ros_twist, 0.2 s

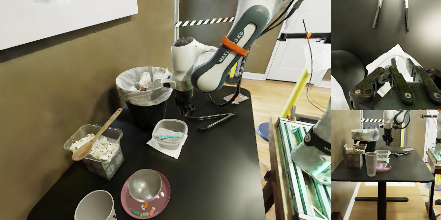R 515 -33 153, 1 -13 -99, -77 64 -9, 28. Camera 345 556 642, 33 -73 -60, -92 -38 -4

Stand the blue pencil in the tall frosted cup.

twist: {linear: {x: 0.088, y: 0.117, z: 0.006}, angular: {x: -0.14, y: 0.04, z: 0.03}}
gripper: {position: 0.028}
